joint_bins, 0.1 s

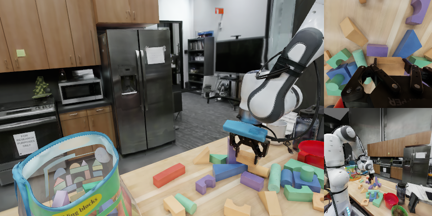R joints -13 -2 14 -157 -1 159 80, 415 1 101, 6 0 -100, 98 18 6, 70. Camera 32 635 531, 80 -53 -28, -57 -82 -7

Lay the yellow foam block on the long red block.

129 130 130 132 127 125 132 86
